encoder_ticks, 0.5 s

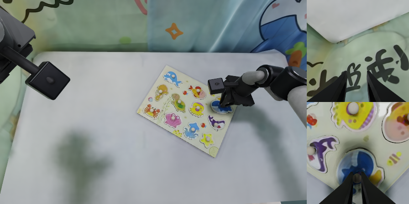R joints -41 46 -43 -62 -11 -4 -77, 471 -336 28, -15 23 -96, 99 2 -15, 11. L joints -116 40 -105 -98 6 17 -69, 446 185 314, 21 37 -91, -87 49 0, 27. Camera 251 -48 607, 37 -7 -93, -5 -100 6
1579,2571,1562,1339,1925,2000,1167,11,728,2499,856,937,2112,2244,1257,27

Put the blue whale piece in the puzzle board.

1578,2559,1571,1350,1916,1999,1164,0,728,2499,856,937,2112,2244,1257,28
